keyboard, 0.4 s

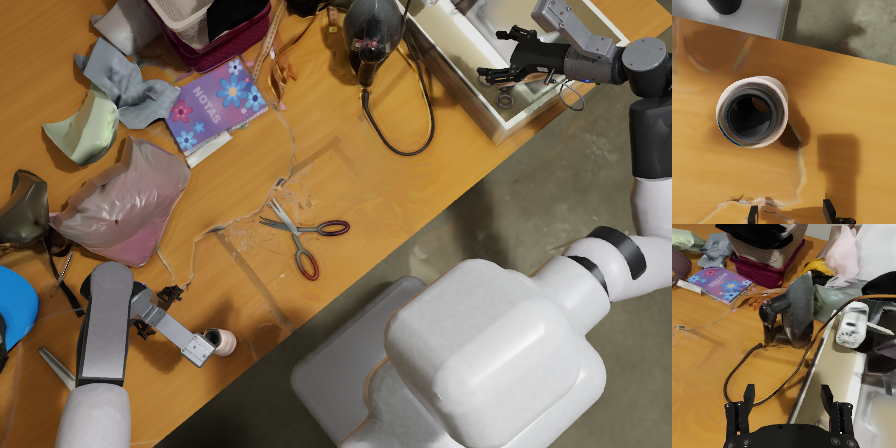R 279 978 565, -71 57 41, 48 -3 88, 70. L -325 1191 136, 0 100 0, -60 0 -80, 70. Camera 1241, 0 97 25, 100 0 0

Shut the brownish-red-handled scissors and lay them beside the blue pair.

L> d45 f1 w29 q1
